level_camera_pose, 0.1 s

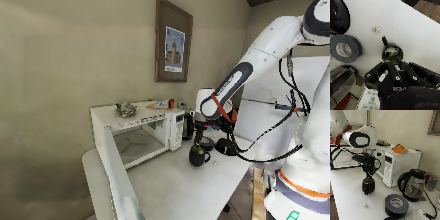R 224 403 627, 0 100 0, -45 0 -89, 23. Camera 546, 1 29 96, 100 -5 0
R556601407500600500455500411023

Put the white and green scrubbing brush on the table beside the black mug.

R556603406500600500455500411024
